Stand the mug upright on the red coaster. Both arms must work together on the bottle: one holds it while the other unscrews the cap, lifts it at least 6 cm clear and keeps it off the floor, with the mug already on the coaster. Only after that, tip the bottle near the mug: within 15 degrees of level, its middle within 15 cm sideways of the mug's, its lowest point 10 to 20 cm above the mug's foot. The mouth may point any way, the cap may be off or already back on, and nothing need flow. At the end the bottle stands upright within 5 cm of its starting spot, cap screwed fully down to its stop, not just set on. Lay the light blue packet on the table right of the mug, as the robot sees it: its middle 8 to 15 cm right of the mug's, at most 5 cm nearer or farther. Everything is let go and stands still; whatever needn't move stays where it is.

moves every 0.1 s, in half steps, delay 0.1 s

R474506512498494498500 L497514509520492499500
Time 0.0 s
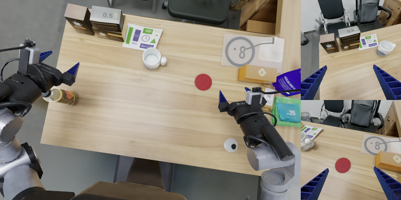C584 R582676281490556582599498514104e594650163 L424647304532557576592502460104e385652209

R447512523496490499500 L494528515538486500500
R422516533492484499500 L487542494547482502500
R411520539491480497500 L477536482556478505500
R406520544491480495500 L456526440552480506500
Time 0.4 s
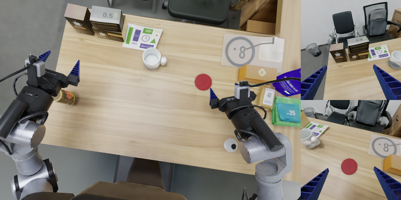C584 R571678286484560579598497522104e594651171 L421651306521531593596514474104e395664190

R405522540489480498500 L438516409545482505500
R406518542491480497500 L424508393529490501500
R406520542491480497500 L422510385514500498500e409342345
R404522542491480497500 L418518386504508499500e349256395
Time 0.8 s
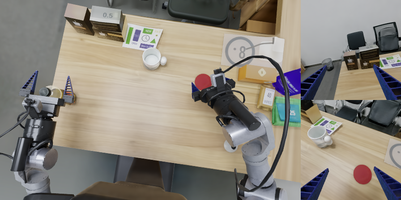C584 R552683294475565572593497535104e590653187 L409651288513501599597520487104e402656155

R408522542491480495500 L422534385495514495500
R407522540489480496500 L424556383489522492500e381242530
R408520542491482497500 L420574382482530489500e417306564
R408520542491482497500 L424604399478534489500e437402585
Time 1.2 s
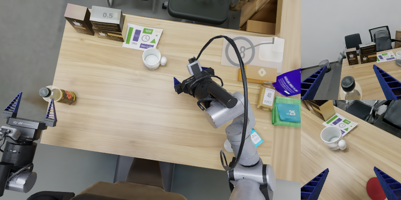C584 R533687303467570563588498548104e581653204 L395656268524500597596516476104e378616148

R407522540489480496500 L429622425476532492500
R415518536491482495500 L447624462481528493500
R423518535491484497500 L459626484485524496500
R438516529494488499500 L474604500489518498500
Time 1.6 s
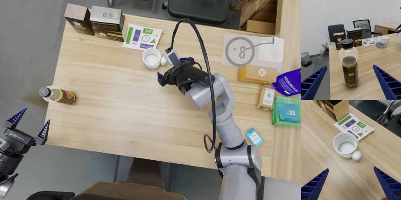C584 R516691310462574555581499558104e571650217 L385676256544510589590504456104e368609163

R453512522496490499500 L483582507491512497500
R475508510498494498500 L491540508496506499500
R492500503 L494514503
hold
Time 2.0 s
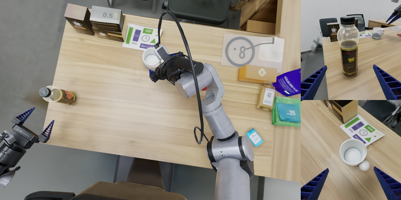C584 R506693314458576550577500564104e563647224 L381692256553514584585500447104e368624172

hold
hold
R492522515 L514508526
R485544531 L529514552
R476566540 L545516578
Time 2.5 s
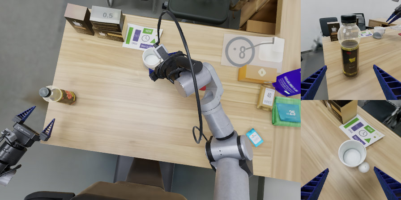C584 R505695316458576550577500564104e561647225 L382694259552515584585500447104e368625174

R473572547 L553518587
R472566539 L552512579
R477556530 L545510565
R483542521 L532508547
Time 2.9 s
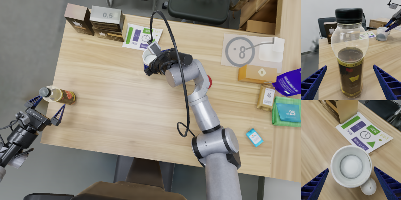C584 R500708325458576550576500565104e549644230 L391697275552514584585500447104e368631180

R488530516 L524504535
R495514509498502500460e478476514 L513502516500500500460
R498504502498502500460 L507500505500500500460
R504502501500500498460 L502502500500500500460
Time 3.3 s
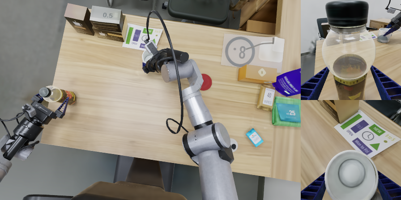C584 R497713328458576549577501564090e541639233 L395698281553514584585500447080e369633183

R504502501500500498460 L500502500500500500460
R504502499500500498460 L500500500500500500460
R502502500 L500502500500500500460
L500502500500500500460
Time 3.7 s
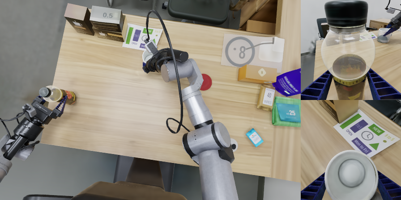C584 R497713328459577549577500564091e542639233 L395698281553514584585500447067e369633182

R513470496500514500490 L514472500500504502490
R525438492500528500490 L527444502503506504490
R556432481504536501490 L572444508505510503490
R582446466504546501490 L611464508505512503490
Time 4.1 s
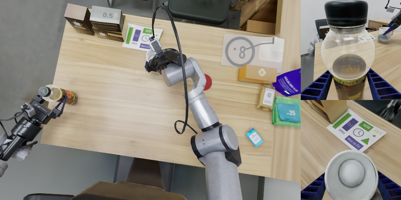C584 R503707326467578554586501551091e550643230 L400692282555515582583502445067e368629181

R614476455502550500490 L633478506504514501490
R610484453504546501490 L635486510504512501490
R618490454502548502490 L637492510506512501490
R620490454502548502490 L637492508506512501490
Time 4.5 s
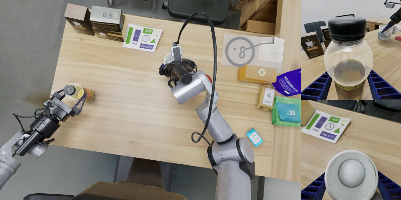C584 R524703318487577562598500521091e564650221 L422690283560515579579506439067e368631180

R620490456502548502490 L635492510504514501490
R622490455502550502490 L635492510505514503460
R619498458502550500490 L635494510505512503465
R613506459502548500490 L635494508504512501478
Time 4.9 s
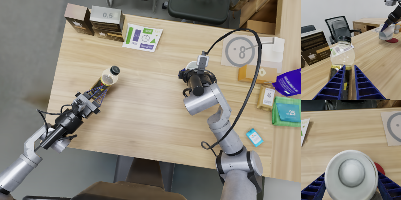C584 R553703307513577562598500479091e573654210 L452690285567515573572511432013e374643184

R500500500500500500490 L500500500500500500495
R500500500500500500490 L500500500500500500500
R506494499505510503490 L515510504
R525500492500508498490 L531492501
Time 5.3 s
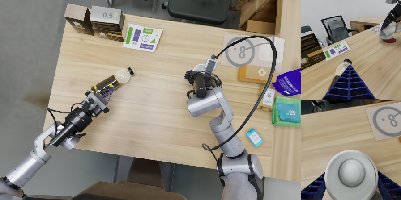C584 R559704305519577561595500470091e574656208 L459691286568516572571512431000e377648186

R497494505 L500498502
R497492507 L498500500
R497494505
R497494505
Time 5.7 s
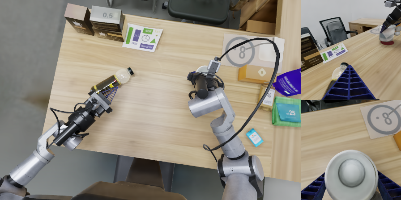C584 R563705303522577559594499467091e575656207 L463690286569515571570511430000e378650186

R499494504
R499494504
R498496502
hold
hold
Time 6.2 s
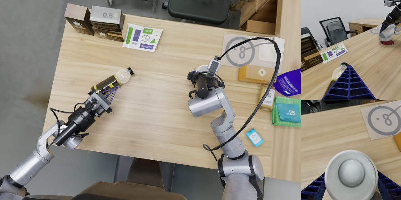C584 R562704304522577560594499467091e575656207 L463690286569515571570512430000e378649188

hold
R517506495500510502490 L497504507488500514540
R535512490502518502490 L494508513476502526540
R540520487502518500490 L497496519469504534540
R532524487500516500490 L497500521464504540540
R517514493500508500490 L499500518462506543540
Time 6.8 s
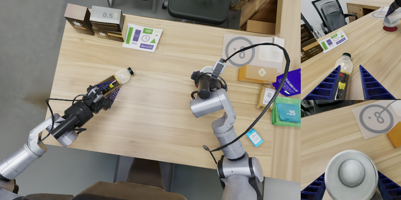C584 R568706302528576559590501457091e575657205 L460693288563543565567512427051e374641198

R508508497 L499502518462506543533
R502504498 L495504521465506544517
R504504497 L492504524465506544506
R504502497 L492504526463504545500
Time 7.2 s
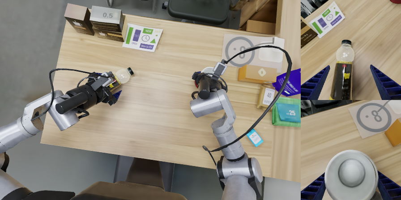C584 R569707302528576558589501455091e575657205 L458695291545577545561510421091e377629222

R504502497 L492502528463504545500
R504502497 L492504526462504543500
L490504526462502543500
L489506522464500542500
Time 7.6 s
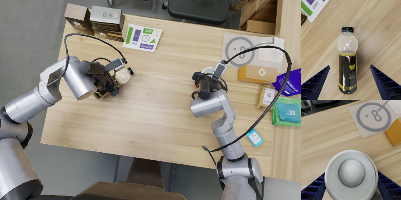C584 R569707302529576558589501455091e575657204 L456697296518597519556506417091e396627243

L489504522466500540500
L490504516471500533500
L492502513478498526500
L493500507488498514500
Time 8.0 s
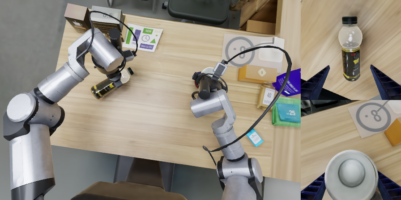C584 R569707302529576558589501455091e575657204 L454698299494600498553501415091e418624254

L494498503497498505500
hold
hold
hold
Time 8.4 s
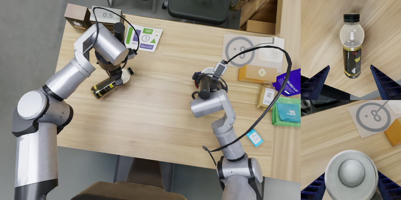C584 R570707302529576558589501455091e575657204 L454699300489599493554500416091e426624255

L496538490
L495578485500498500500
L493602481
L492600487
L490578489
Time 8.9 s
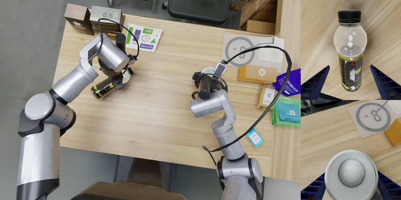C584 R570707302529576558589501455091e575657204 L453714298489599493554501416091e426630253

L492556491
L496526499500498500460
L500510498500498502460
L502500502500500500460
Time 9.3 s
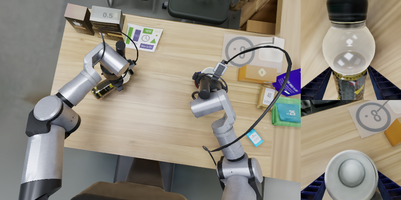C584 R570707302529576558589501455091e575657204 L451723296488599493555500417078e428635252

L504500501500500500460
L502500500500500500460
L502500500500500500460
L504466501505500491490
